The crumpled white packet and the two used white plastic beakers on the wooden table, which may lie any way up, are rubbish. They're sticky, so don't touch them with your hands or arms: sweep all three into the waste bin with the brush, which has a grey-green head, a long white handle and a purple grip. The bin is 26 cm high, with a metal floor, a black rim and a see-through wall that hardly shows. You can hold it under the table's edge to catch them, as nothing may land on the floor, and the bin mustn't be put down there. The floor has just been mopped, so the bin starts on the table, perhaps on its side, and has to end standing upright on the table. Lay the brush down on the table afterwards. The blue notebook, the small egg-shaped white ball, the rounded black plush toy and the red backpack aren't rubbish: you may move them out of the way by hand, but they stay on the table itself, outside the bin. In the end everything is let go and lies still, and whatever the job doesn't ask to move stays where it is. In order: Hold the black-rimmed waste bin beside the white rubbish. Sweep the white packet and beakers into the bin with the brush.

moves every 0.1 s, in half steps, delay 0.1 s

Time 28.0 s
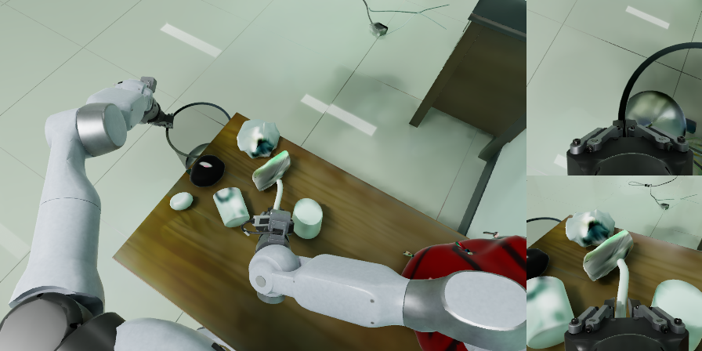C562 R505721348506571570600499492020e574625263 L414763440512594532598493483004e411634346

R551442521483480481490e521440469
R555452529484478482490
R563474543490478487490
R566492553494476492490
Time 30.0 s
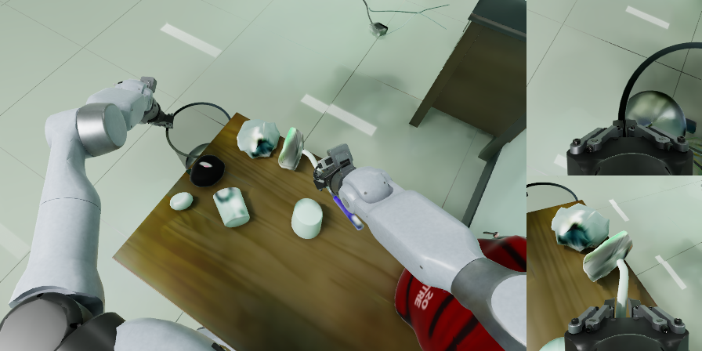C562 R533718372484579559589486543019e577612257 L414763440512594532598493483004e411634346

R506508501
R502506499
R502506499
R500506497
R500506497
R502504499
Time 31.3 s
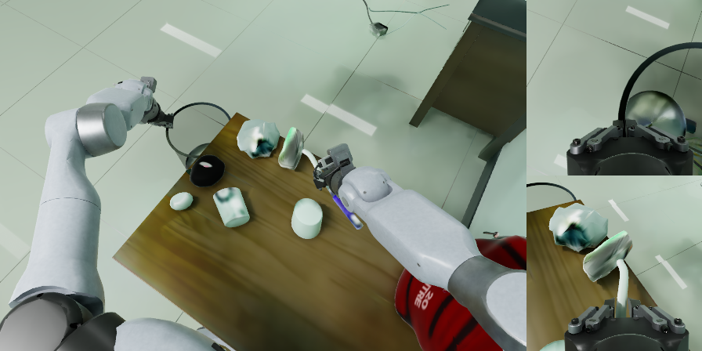C562 R529719374484578560591488540019e576614259 L414763440512594532598493483004e411634346

R452502516503502508490
R444506522503504508490
R449504516502502506490
R449504516503502508490
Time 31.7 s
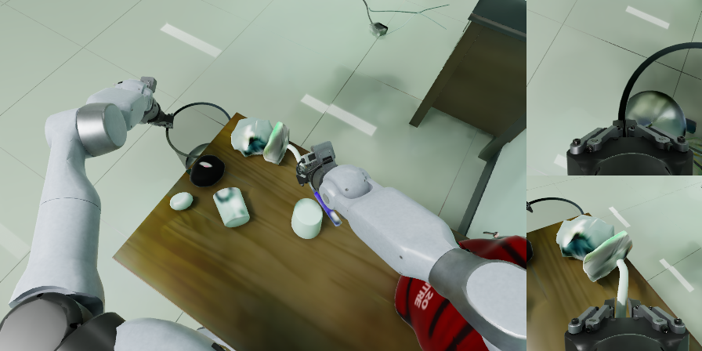C562 R519720377481576561592492539019e573618263 L414763440512594532598493483004e411634346

R447506523506504508490e491544514
R454506515503502508490e494542509
R451508515503502510490
R449510522506506511490
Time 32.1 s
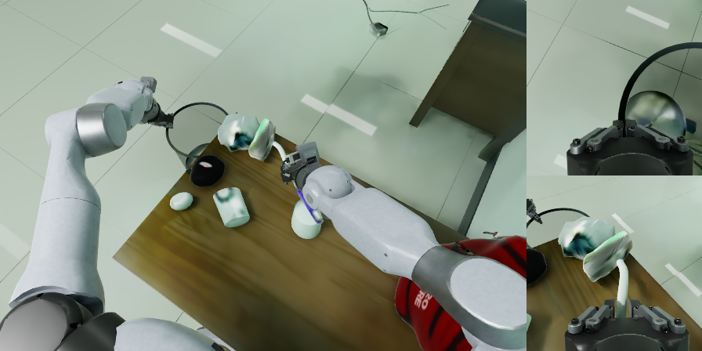C562 R511722381479573564593496535019e571625266 L414763440512594532598493483004e411634346

R430518520508506514490
R429520519507504515490
R436522518507506515490
R437518520508506517490e478556511
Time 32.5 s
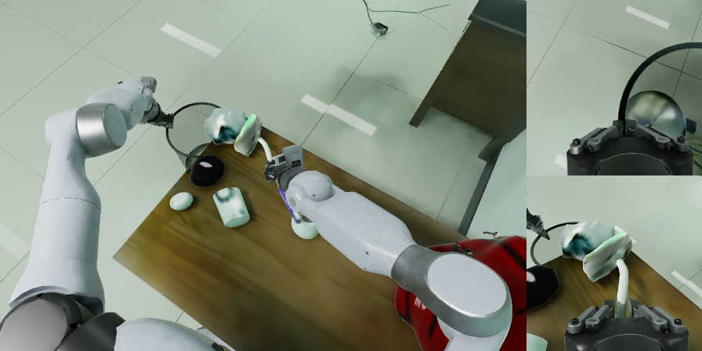C562 R497726385474567569595504532019e566634269 L414763440512594532598493483004e411634346

R436522518508506517490e476556511
R437522520508506517490
R485478487500506500490
R533436455492506486490
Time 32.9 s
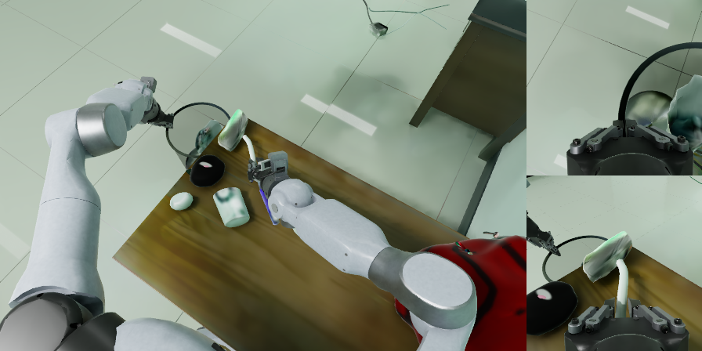C562 R487730386472564572596510527019e564639270 L414764440512594532598493483005e411634346

R556400448491504482490
R548402444490504480490
R544408439490502480490
R545406440490502480490
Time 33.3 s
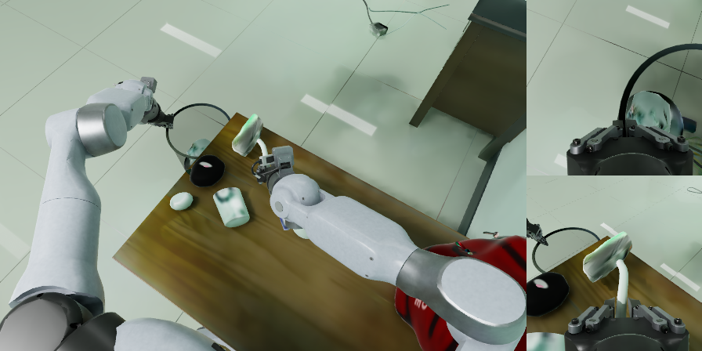C562 R499712374485573567597499523019e571624265 L414764440512594532598493483005e412634346

R552412436490504480490
R548416431491504482490
R538440431493504485490
R531454439496504488490
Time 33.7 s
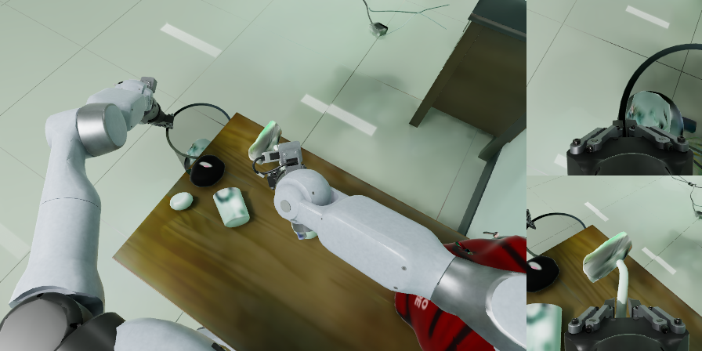C562 R510698361498579562597488519019e576610258 L414763440512594532598493483005e412634346

R527466437494504492490e506436465
R519474463498504494490e497444477
R523480460500504493490
R526486442495506494490
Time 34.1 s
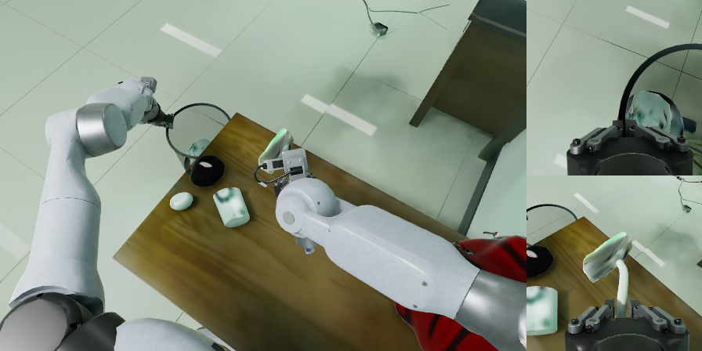C562 R514693351504581559597484516019e577600252 L414763440512594532598493483005e412634346

R529482433495506494490
R519486458498502494490e502462473
R518490454499504496490e499458473
R522490440498506494490
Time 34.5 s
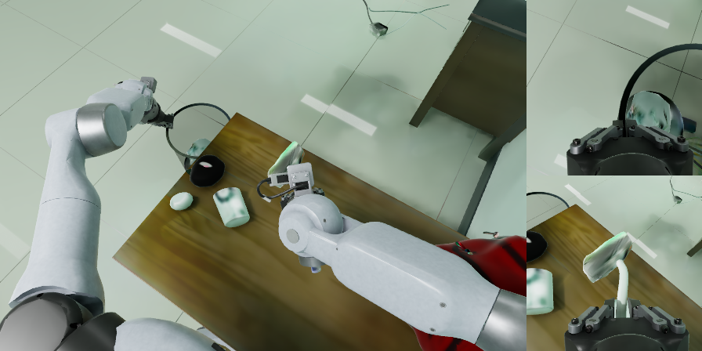C562 R518691341508582557598482512019e579595246 L414763440512594532598493483005e412634346

R527490427495506494490
R518492454
R519492455499504496490
R524492442499506496490e507474462
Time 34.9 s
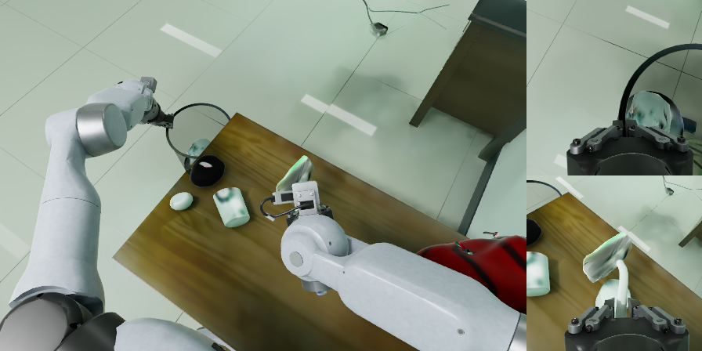C562 R523690329513583554597479508019e581590240 L414763440512594532598493483005e412634346

R527492429496506495490e509472453
R519494453
R519496455500504497490
R525498441500508497490
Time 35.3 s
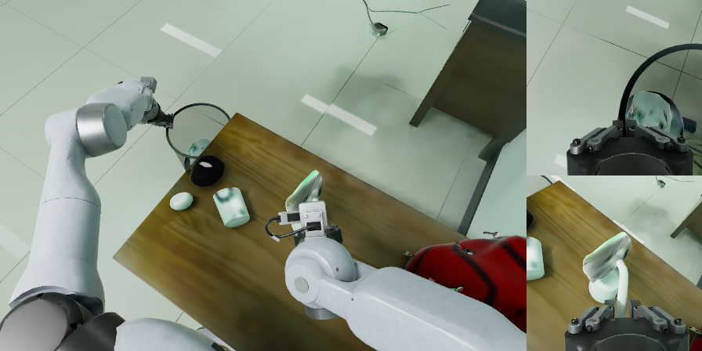C562 R527689319517583552597477505019e582587233 L414763440512594532598493483005e412634346

R528500428498508497490
R518500454
R519502455499504498490
R526506442499508498490
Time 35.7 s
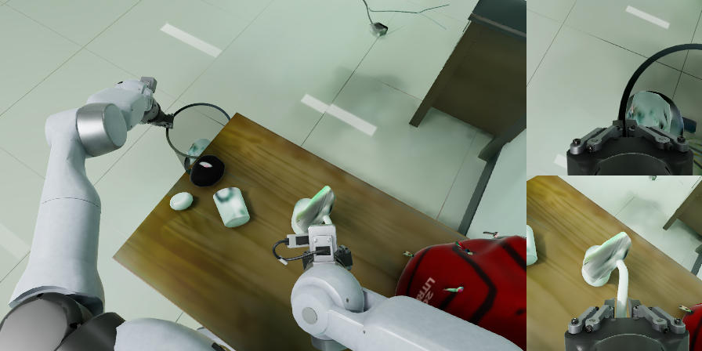C562 R531690308521584550597476501019e585587225 L414763440512594532598493483005e412634346

R530508430499508498490
R518506454
R510528470502502499490
R511550474502504499490
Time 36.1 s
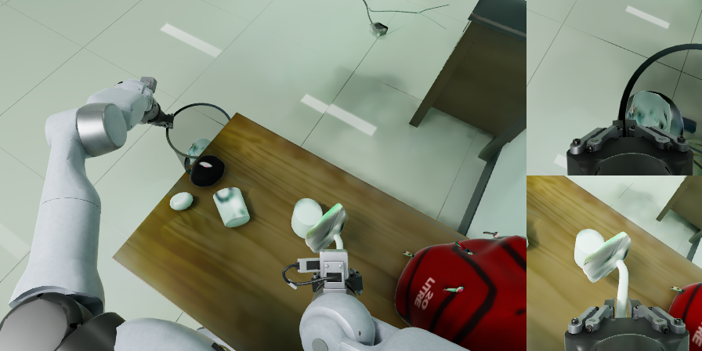C562 R536692299523583550597475496019e588590219 L414763440512594532598493483005e412634346

R508564461497504500490
R503540475
R499534488
R499534498499502498490
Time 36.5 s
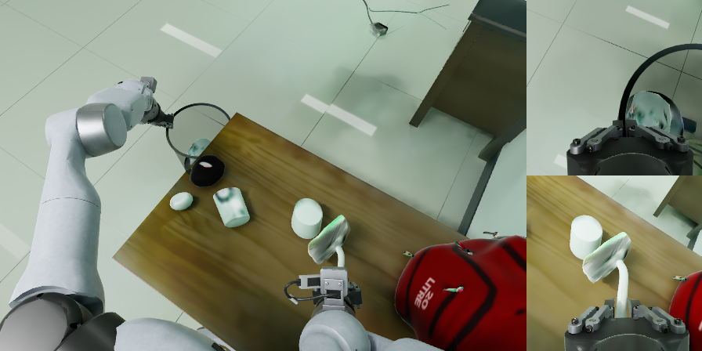C562 R536701294524584549597475495019e589594223 L414763440512594532598493483005e412634346

R499538496
R498530501
R500522500
R500518500
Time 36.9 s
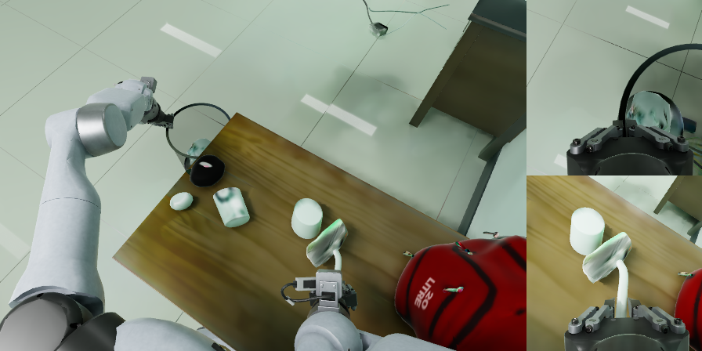C562 R536708294525584548597475494019e589598228 L414763440512594532598493483005e412634346

R500516500
R502514499
R503514500
R501514502
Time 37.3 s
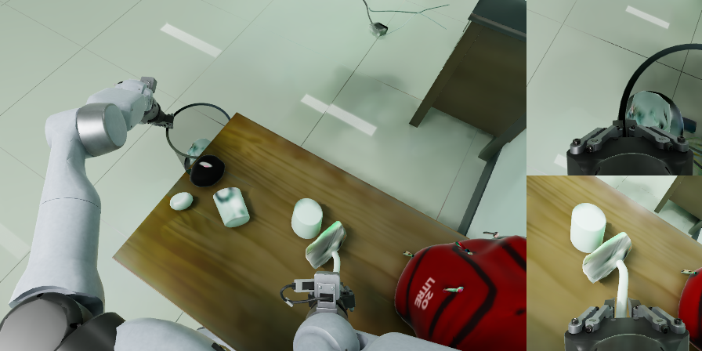C562 R536711294525584548597475494019e589600230 L414763440512594532598493483005e412634346

R500510500
hold
hold
hold
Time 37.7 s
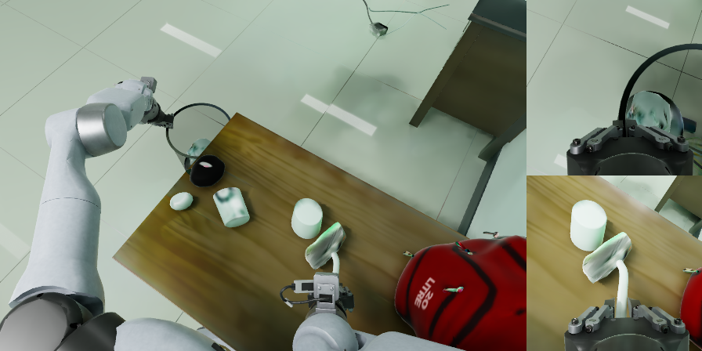C562 R536712294525584548597475494019e588601233 L414763440512594532598493483005e412634346

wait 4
R481500525500506500490
R462500546501510502490
R462498549502508503490
R465500547501510502490
R458500554500512500490e447496583
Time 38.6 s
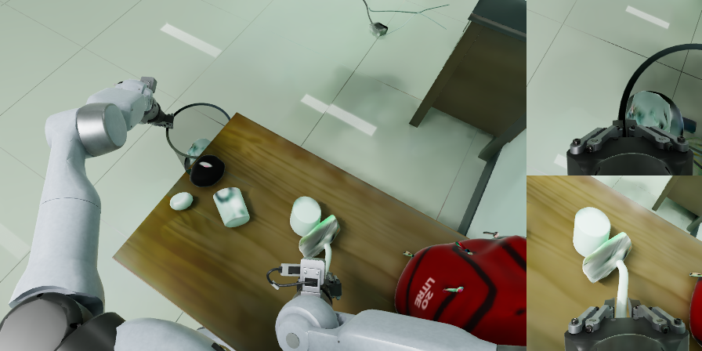C562 R530713301529584545596475487019e583602245 L414763440512594532598493483005e412634346

R462498549503508500490e452492566
R467496553506506501490
R465502557505510504490
R466502548505508504490
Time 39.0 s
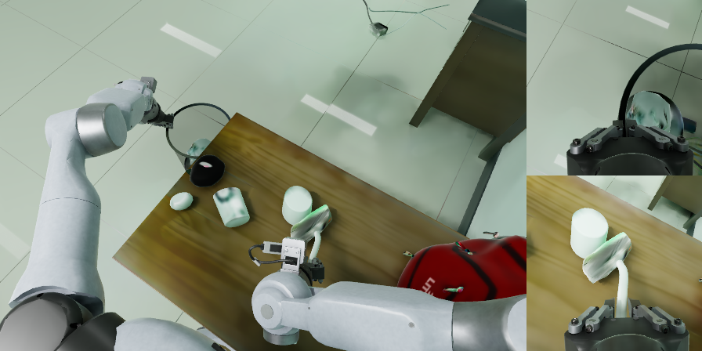C562 R522713312530584546595476481019e575604257 L414763440512594532598493483005e412634346

R470506550509506506490
R468512557513504508490
R472510549510502507490
R475512549510502507490
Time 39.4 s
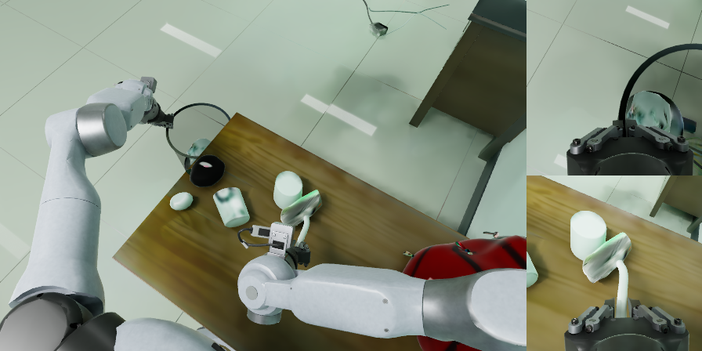C562 R516715321529582550595481476019e571609263 L414763440512594532598493483005e412634346

R472514562516502511490
R476514551513500508490e498544511
R484518548513498508490e508548504
R478520560517494512490
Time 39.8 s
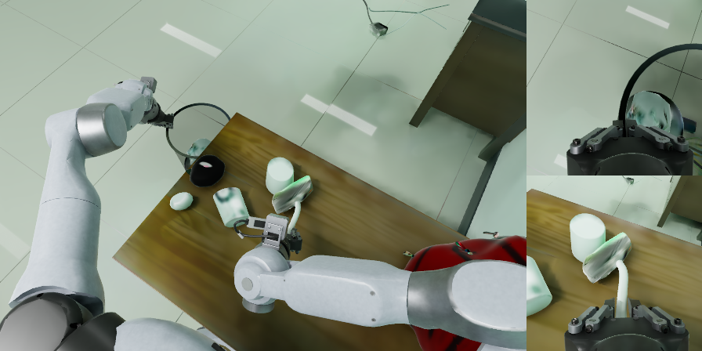C562 R511718332524577559596489476019e570615266 L414763440512594532598493483005e412634346

R488516550513496510490
R500518546512492509490
R500518550513486510490e532544473
R508518544510488507490e534550469
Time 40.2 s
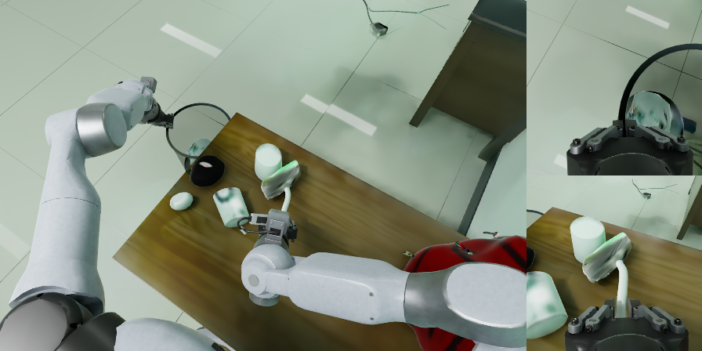C562 R508721343513572568599498483019e572621265 L414763440512594532598493483005e412634346

R504512525505494506490
R498506524505492506490
R501504527508490507490
R508508524506492505490
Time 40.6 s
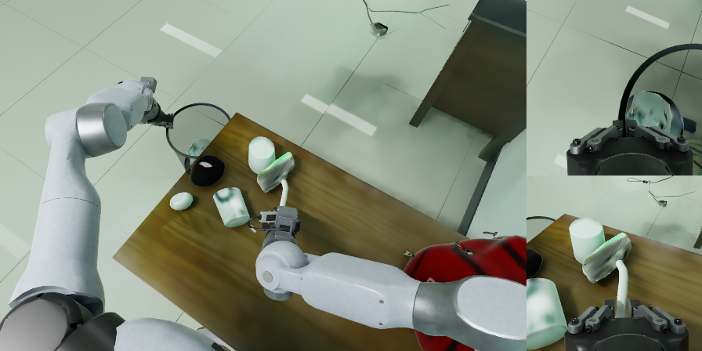C562 R508723348505569572599503490019e576627261 L414763440512594532598493483005e412634346

R508510517505494504490
R507506515504496502490e510516487
R505506514504496502490e509516488
R502502516504496505490
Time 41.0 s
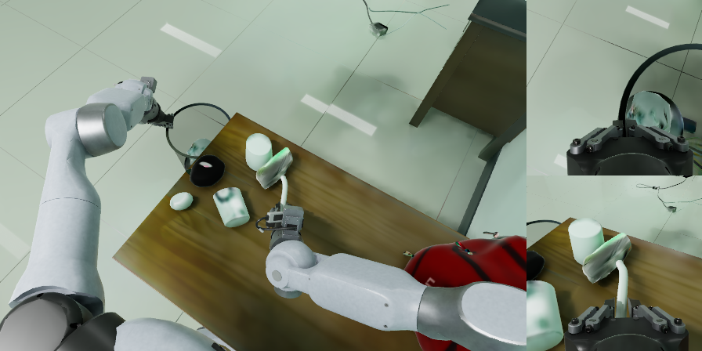C562 R508725351501567574600505495019e578629259 L414763440512594532598493483005e412634346

R502502516504494505490
R506502511
R506502505
hold
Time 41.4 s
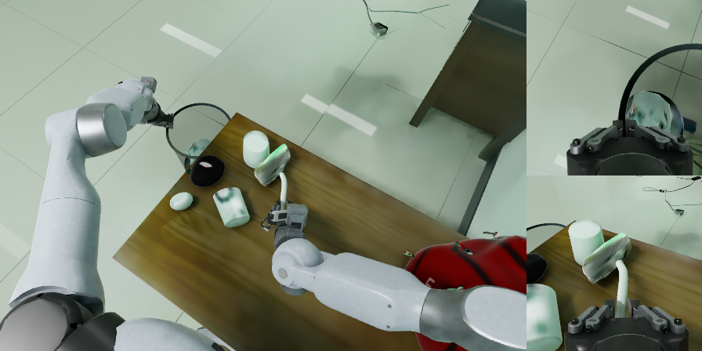C562 R508726353498566575600507497019e578630258 L414763440512594532598493483005e412634346

hold
hold
hold
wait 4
R489500528501490502490
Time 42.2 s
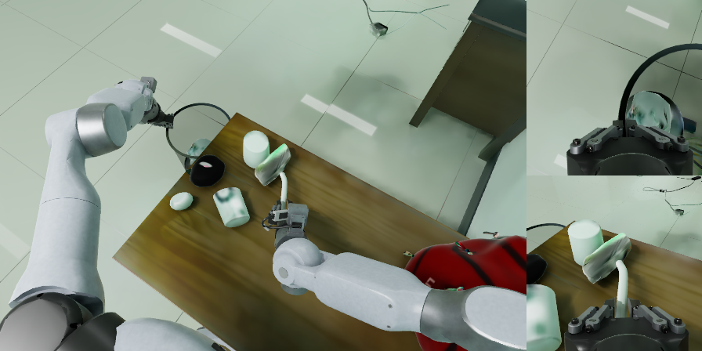C562 R509726353498566575600507497019e578630258 L414763440512594532598493483005e412634346

R477502555504480505490
R488500547504488502490
R485500547502488503490
R468502557502480506490
